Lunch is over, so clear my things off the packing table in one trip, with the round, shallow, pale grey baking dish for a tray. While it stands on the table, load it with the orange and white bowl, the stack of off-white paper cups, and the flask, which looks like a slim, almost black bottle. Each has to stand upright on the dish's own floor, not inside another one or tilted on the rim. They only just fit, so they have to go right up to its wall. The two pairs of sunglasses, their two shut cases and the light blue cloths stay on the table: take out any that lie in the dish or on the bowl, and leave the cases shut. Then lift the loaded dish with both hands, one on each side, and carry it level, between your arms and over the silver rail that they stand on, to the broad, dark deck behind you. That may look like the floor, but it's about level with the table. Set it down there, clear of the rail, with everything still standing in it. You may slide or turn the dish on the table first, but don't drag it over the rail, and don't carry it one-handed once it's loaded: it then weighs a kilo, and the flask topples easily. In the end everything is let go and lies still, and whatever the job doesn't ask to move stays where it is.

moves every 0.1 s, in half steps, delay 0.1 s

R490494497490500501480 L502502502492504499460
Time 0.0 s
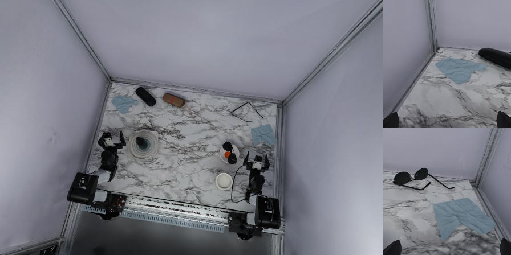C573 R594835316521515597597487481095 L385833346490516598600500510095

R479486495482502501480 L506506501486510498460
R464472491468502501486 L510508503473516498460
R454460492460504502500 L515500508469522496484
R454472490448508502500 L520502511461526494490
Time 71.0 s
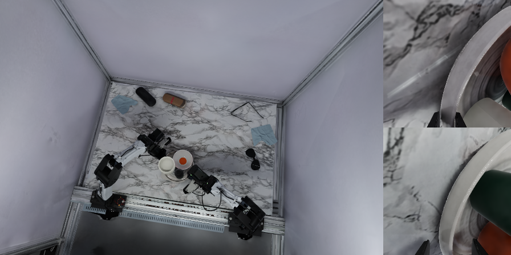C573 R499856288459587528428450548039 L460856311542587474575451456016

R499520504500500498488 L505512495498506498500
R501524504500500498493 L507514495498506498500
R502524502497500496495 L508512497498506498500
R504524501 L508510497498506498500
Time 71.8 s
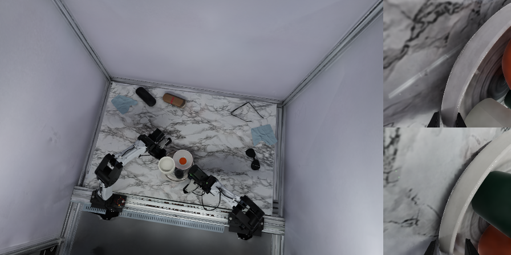C573 R498858289459586528428450548027 L460857311541587472574450454016

R502514502498500498474 L504504499498502498485
R500508502500500498474 L502500502500500498485
R500500502500500500486 L498500502502500500490
R502504500498504498490 L496500501502502500490
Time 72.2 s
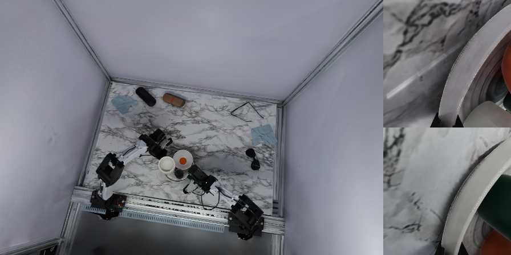C573 R498859289459587528426450546011 L461858310542586471573449455011

R504502501498506500490 L496500501502502500490
R502502500498506500490
R502502500498506500490
R504502499
R504502501498506500490
R504502501498506500490
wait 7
R502492500498502500490 L500492500
R500482502500500500490 L500484500500500500490
R502474502 L500474500
R502466502 L500466502
R502466502 L502466502
R502466502 L503466504
R503466506 L503466504
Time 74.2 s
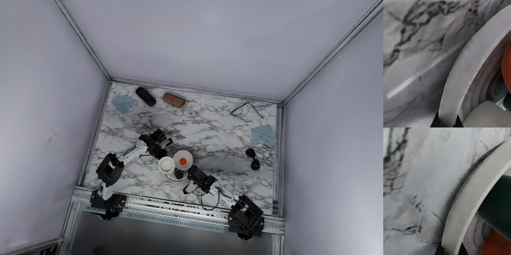C573 R498859288459587527426451546011 L461858310542586471573449454011

R503466508 L503466504
R503466508 L503466506
R503466508 L503466506
R503468508 L503468506
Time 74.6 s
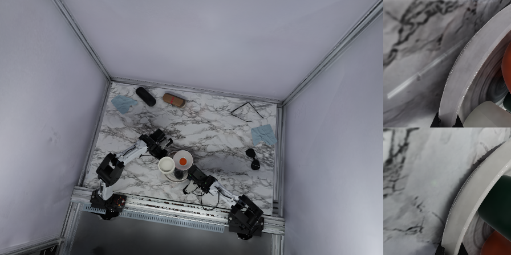C573 R498859288460588526426452547011 L461858310541586471573449454011

R503470508 L503472504
R503476508 L503478504
R501482508 L501484504
R499490508 L501492504
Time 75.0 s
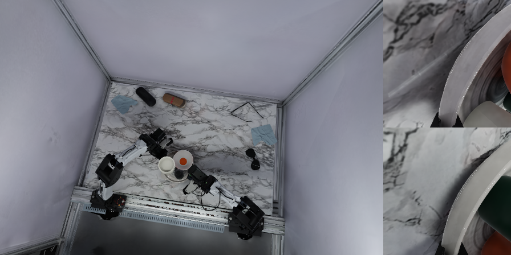C573 R498856287460588526426452547011 L461855310541586471573450453011

R499494510 L501496504
R499494510 L501498506
R499496510 L501498504
R499496508 L501498504
R499496508 L501498504
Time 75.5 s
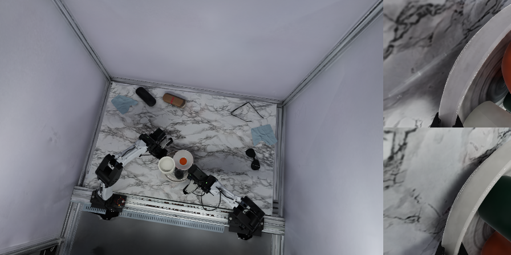C573 R498856287460588526426452547011 L461854310541586471573450453011

R499496508 L501498504
R499496508 L501498504
R499496508 L501498504
R499496506 L501498504
R499496508 L501498504
R499496508 L501498504
R499496508 L501498504
R499496506 L501498504
R497488496 L499490494
R496480486 L498482484
R493466469 L495468466
R489456451 L493460449
R486458431 L490464429
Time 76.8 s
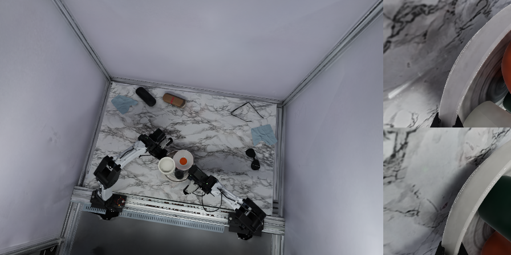C573 R498853287460587528425451545011 L461850309542587473573450453011

R484466417 L488472417494500499490
R485482407 L488490407494500499490
R484496401 L490504400494500499490
R489506423 L495514424494500499490
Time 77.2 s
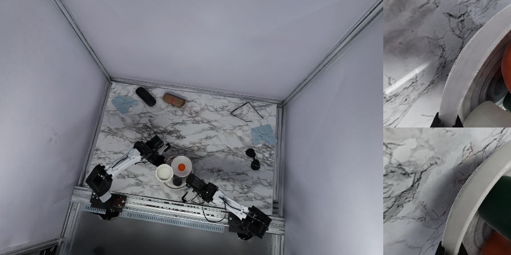C573 R496846275459587527425451544011 L459844297542587474573451453011

R491510424498504502490 L500518427
R493512422 L502520429
R492514418 L499522423
R489510411498504502491 L496518416
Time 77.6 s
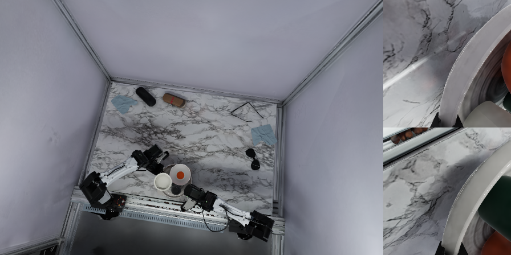C573 R495846264459587527425451545011 L458844286541587473574450454011

R491508408 L496516414
R493510412 L498520417
R495510408498504498491 L498520417498502500490
R496510406 L500522415
